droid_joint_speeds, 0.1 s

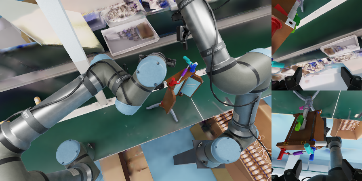R joints -57 -119 -30 -166 102 3, 405 -220 489, -68 -20 -71, 38 -92 -9, 88. L joints -138 -81 -99 -49 114 153, 355 -52 475, 69 -17 -70, 21 98 -2, 88. Camera -80 39 1008, 46 1 -89, -1 -100 -2

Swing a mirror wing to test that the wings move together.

[-0.12, -0.04, 0.06, -0.06, 0.03, -0.06, 0.00, 0.00, 0.00, 0.00, 0.00, 0.00, 0.00, 0.00]
